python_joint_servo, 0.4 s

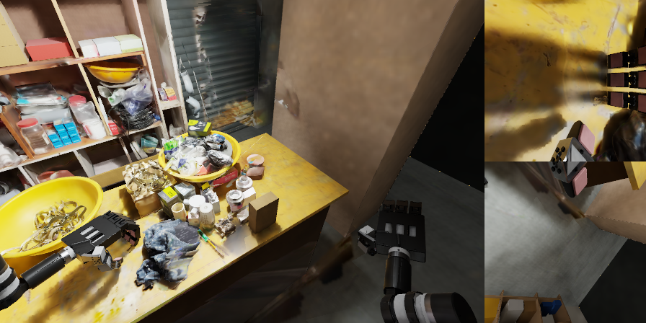R joints 97 -89 -99 -108 -61 48 32, 517 -474 145, 76 18 -62, 19 -98 -6, 117, tips -37 85 167, 69 210 227, 67 239 202, 64 257 170. L joints 43 37 152 83 12 5 107, 572 425 30, -2 -86 -52, -90 -21 38, 73, tips -25 -97 158, -9 -171 180, -14 -194 155, -16 -212 127. Torso joints 80. Base. Camera 112 -4 816, 78 -2 -62, -3 -100 0
right.servo_j([1.699, -1.547, -1.720, -1.882, -1.067, 0.834, 0.562])
right.gripper.move(0.117)
right.move_thumb(-0.037, 0.085, 0.167)
right.move_index(0.069, 0.210, 0.227)
right.move_middle(0.067, 0.239, 0.202)
right.move_ring(0.064, 0.257, 0.170)
left.servo_j([0.745, 0.644, 2.661, 1.444, 0.207, 0.092, 1.870])
left.gripper.move(0.073)
left.move_thumb(-0.025, -0.097, 0.158)
left.move_index(-0.009, -0.171, 0.180)
left.move_middle(-0.014, -0.194, 0.155)
left.move_ring(-0.016, -0.212, 0.127)
torso.move(0.080)
base.move(0.000, 0.000, 0.000)

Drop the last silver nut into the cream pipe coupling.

right.move_index(0.068, 0.210, 0.227)
left.servo_j([0.782, 0.614, 2.626, 1.454, 0.207, 0.128, 1.878])
left.move_index(-0.008, -0.170, 0.179)
left.move_ring(-0.016, -0.212, 0.126)
